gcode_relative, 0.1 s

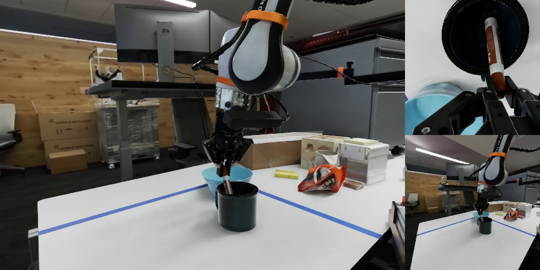R 452 -128 126, 18 -7 -98, 54 84 4, 19. Camera 177 389 302, 54 -83 -13, -84 -55 -2

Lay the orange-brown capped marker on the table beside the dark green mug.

G91 G1 X-1.2 Y0.8 Z11.4 A0.0 B0.0 C0.0 S0.0
